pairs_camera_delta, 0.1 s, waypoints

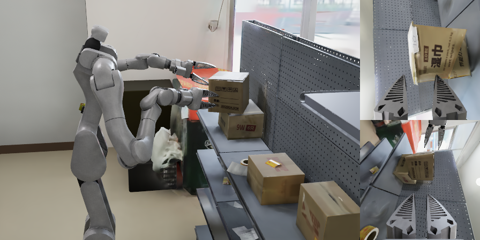R 163 -96 1942, 74 2 68, 19 -97 -18, 39. L 176 -252 2305, 97 25 5, -25 89 39, 97. Base. Camera 875, 0 -94 -34

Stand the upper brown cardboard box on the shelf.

R: position x=+0 y=+0 z=+0 rotation rx=+0.0 ry=+0.2 rz=+0.2 grip=+1 | L: position x=+0 y=+0 z=+0 rotation rx=+0.0 ry=+0.0 rz=+0.0 grip=+2 | base forward=+0 left=+12 turn_left=+0.0
